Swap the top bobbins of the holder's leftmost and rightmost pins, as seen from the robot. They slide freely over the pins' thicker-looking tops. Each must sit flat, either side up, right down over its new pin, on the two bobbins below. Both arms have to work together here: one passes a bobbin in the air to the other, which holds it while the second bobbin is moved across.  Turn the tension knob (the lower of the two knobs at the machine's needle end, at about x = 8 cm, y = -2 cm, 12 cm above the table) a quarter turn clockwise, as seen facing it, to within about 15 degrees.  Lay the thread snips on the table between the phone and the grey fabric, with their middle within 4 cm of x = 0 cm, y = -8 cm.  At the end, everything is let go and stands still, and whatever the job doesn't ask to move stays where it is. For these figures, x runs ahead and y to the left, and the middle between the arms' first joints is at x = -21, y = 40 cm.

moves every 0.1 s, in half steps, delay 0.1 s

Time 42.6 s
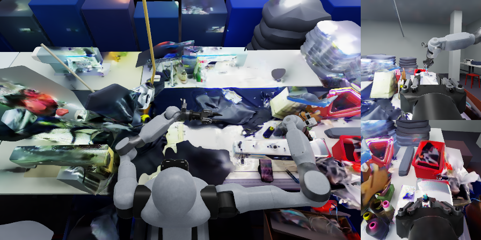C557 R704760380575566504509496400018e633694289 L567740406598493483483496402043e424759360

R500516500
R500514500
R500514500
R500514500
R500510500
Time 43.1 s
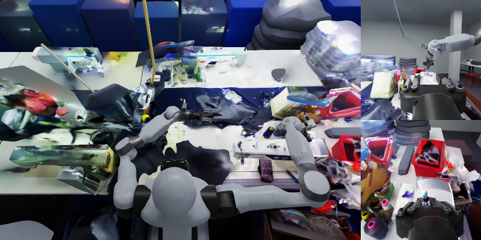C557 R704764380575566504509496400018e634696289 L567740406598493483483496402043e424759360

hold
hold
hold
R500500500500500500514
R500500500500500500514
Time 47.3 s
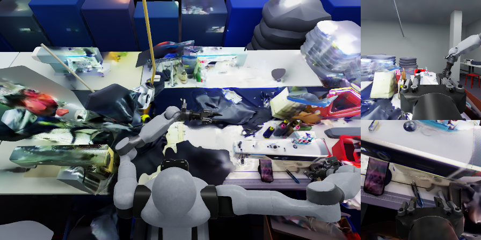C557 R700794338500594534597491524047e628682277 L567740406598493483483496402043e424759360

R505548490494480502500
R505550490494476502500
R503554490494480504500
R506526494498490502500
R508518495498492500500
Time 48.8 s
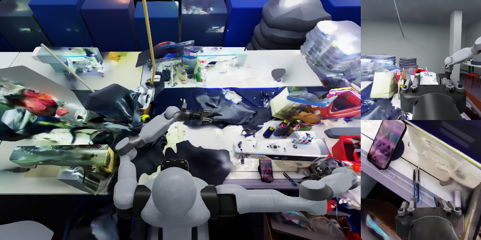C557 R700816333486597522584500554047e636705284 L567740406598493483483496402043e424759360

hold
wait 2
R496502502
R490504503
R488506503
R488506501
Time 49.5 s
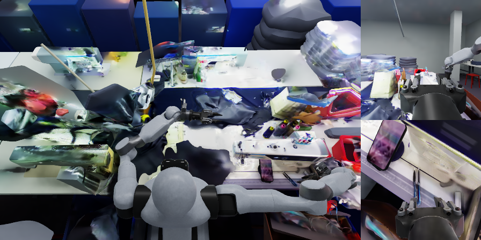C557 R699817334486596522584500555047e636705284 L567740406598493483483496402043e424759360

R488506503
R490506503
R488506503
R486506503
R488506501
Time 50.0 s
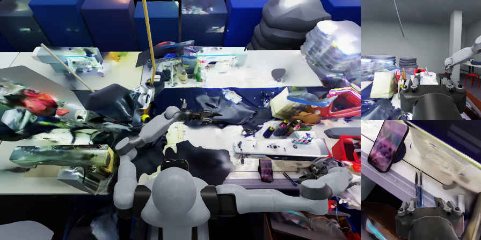C557 R696818335486597522584500555047e636703284 L567740406598493483483496402043e424759360

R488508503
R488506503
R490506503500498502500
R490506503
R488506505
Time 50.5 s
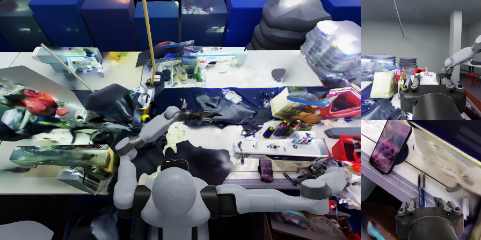C557 R693820335485596522583500555047e635702284 L567740406598493483483496402043e424759360

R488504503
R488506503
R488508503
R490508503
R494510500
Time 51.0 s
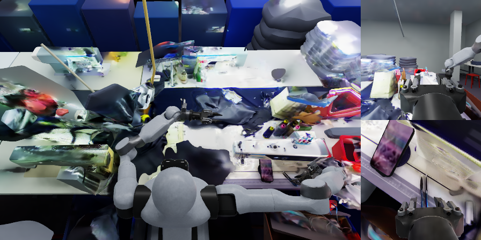C557 R690821336485596522583500556047e635701284 L567740406598493483483496402043e424759360

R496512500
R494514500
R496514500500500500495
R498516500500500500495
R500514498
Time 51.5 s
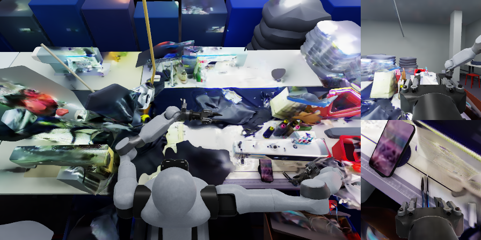C557 R689824336485596522583500556043e635702284 L567740406598493483483496402043e424759360

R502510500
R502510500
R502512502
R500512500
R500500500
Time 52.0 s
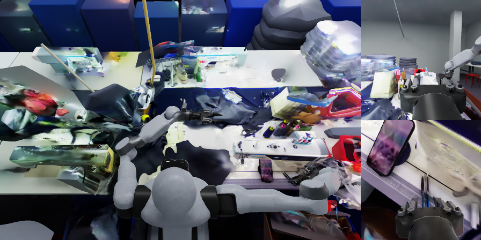C557 R690826337485596522583500556042e636704284 L567740406598493483483496402043e424759360

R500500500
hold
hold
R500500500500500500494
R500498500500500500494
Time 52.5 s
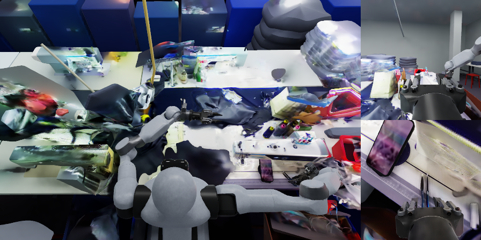C557 R690826337485596522583500556041e636704284 L567740406598493483483496402043e424759360

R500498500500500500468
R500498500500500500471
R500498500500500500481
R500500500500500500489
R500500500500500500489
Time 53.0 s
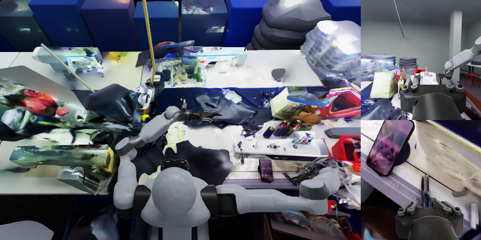C557 R690826337485596522583500556021e635702284 L567740406598493483483496402043e424759360

R500500500500500500489
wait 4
R500454494
R499408488
R483392489
R453410487
R429452489500496502490
R423486493500494500490
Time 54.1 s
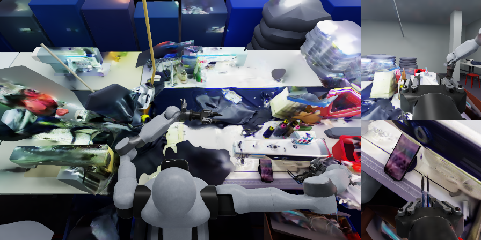C557 R685806334486596523583499556021e630685283 L567740406598493483483496402043e424759360

R416502495e470446502
R444500498e480466507
R448502495498496502490
R436502496
R424500495
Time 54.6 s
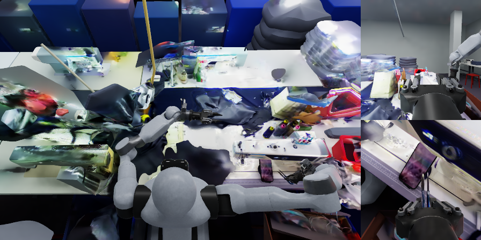C557 R669805334485596522581499558021e623673282 L567740406598493483483496402043e424759360

R448502497500496502490
R446502498
R438500498
R422500497500496502490
R448502499e482478507
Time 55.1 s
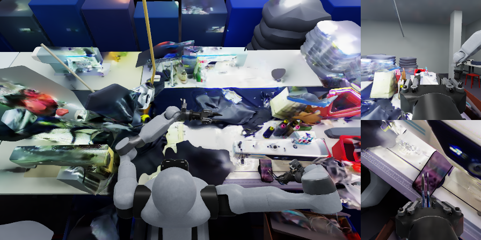C557 R654804333484596522580500560021e618665280 L567740406598493483483496402043e424759360

R448502499e483478509
R438500498500496498490
R420500497
R446502499
R448502501500496502490
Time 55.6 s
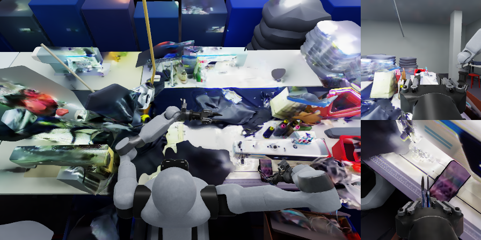C557 R638805332484596521579500562021e612659281 L567740406598493483483496402043e424759360

R438504502
R422504501500496502490
R448502499
R464524504
R467550510
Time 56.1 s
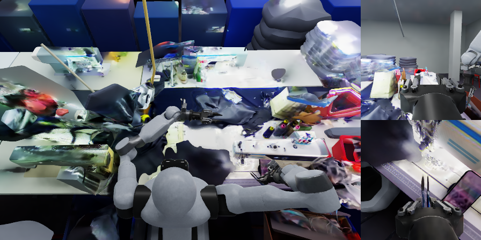C557 R626807332484596521578500563021e611658281 L567740406598493483483496402043e424759360

R456558507500496500490
R472534504e515516521
R488528505e515516519
R498534506
R500536504
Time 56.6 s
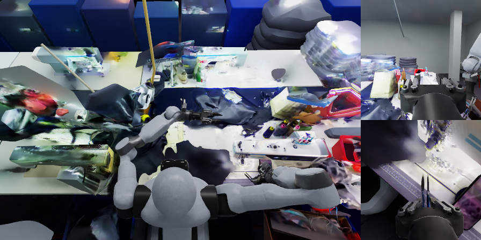C557 R620817333483596521577500564021e615662284 L567740406598493483483496402043e424759360

R502528506
R502522506
R502518506
R502516504
R502514504
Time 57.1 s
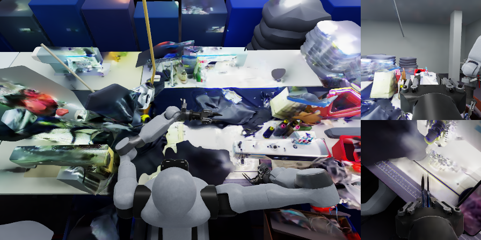C557 R620823334483596521577500564021e620668286 L567740406598493483483496402043e424759360

R502514504
R502516504
R502510504
R502504502
hold
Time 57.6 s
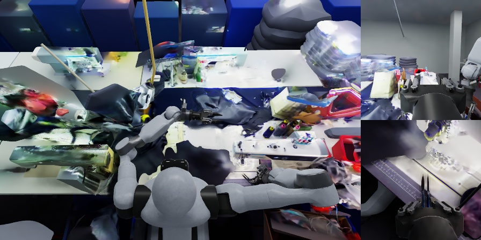C557 R620826335483596521577500564021e622670286 L567740406598493483483496402043e424759360

hold
hold
R502500502500500500518
R500500502500500500518
R500500502500500500514
hold
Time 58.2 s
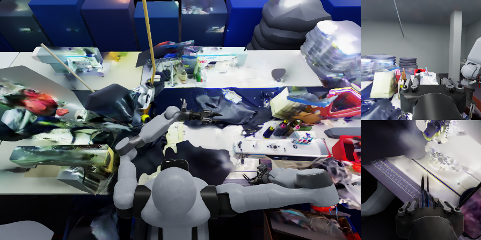C557 R620826335483596521577500564035e621670286 L567740406598493483483496402043e424759360

hold
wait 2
R496464498506504504500
R492430497513508509500
R492440501519514513500
R486466505525518514500
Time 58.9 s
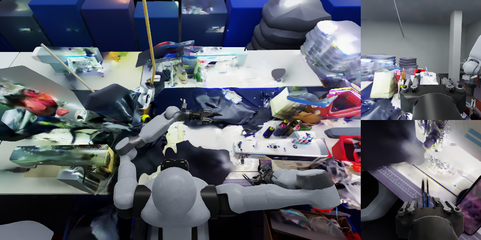C557 R619818335480594528579499561037e618665283 L567740406598493483483496402043e424759360

R484478505527520516500
R484482507525520516500
R487484509525520516500
R485484509527520518500
R484486507527520518500
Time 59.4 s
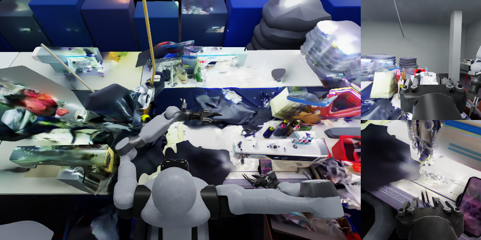C557 R615811338474580553589499546037e617666275 L567740406598493483483496402043e424759360

R486486507527520516500
R487484509527518516500
R484486507525518518500e516542445
R487486509525520518500e516548437
R485482513529520518500
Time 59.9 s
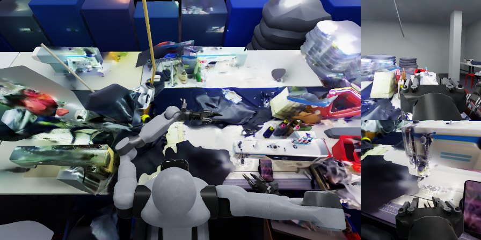C557 R612807341474560575595504531037e621674266 L567740406598493483483496402043e424759360

R485484511527520516500
R487484509527520516500
R485480513529520518500e482586373
R485480513529520518500
R487480515529520518500
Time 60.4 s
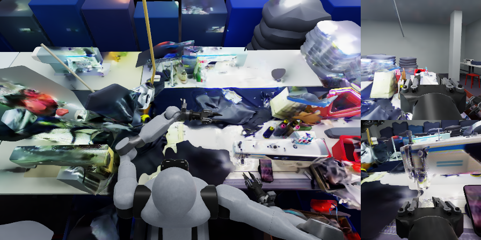C557 R608803344481536591598512516037e621691244 L567740406598493483483496402043e424759360

R485482513529518518500e455604399
R487482513529518518500e446610401
R487482515529520518500
R485482515529520518500
R485482513529520518500e422612433
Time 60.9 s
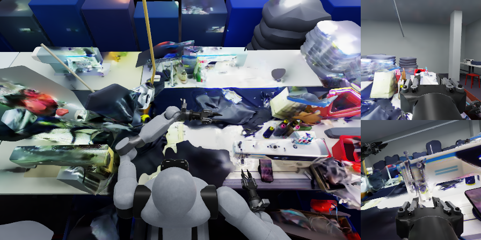C557 R605798347494509599597525504037e610715222 L567740406598493483483496402043e424759360

R492488507517512511500e443572458
R498496504506504504500
hold
hold
hold
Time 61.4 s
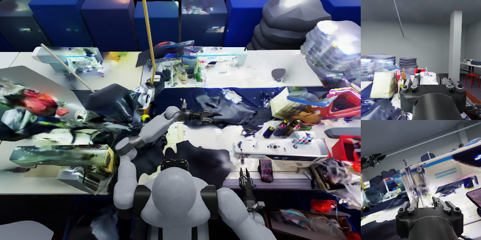C557 R604797348500499600595531500037e601728215 L567740406598493483483496402043e424759360

hold
R501498514
R502500524
R502498528e473538486
R501498522e456546477
R505492514
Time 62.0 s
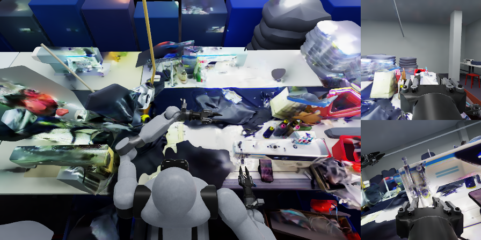C557 R604797352500500600595531500037e599732214 L567740406598493483483496402043e424759360

R501494514
R501498516e465536486
R499498518e453546483
R505494516
R501494512
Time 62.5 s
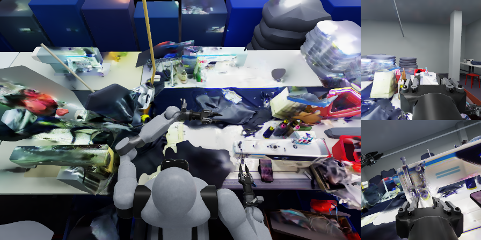C557 R604797355500499600595531500037e591740211 L567740406598493483483496402043e424759360

R500498506500500500472e480518495
R500498504500500500472e480516493
R502496502500500500480
R500496502500500500487
R500494502502500500487
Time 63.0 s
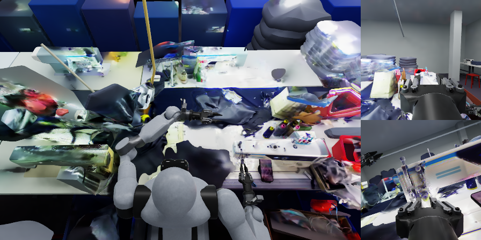C557 R604797356500500600595531500023e589743210 L567740406598493483483496402043e424759360

R500494502502500500487
R500496502
R500496502
R500496502
R500496502
R500496502
R500496502
R500496502
R500496502
R500496502501500546490
R500496502500500590490
R500496502501500602490
R500496502501500602490
R500496502501500602490
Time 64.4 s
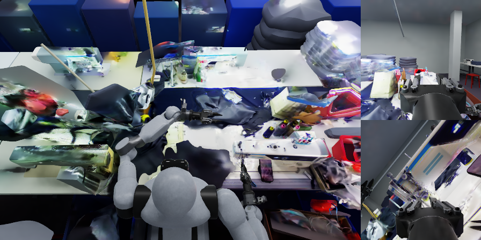C557 R604797356501500600550587499023e591742211 L567740406598493483483496402043e424759360

R500496502501500602490
R500496502501500602490
R500496502501500602490
R500496502502500558490
R500496502501500512490
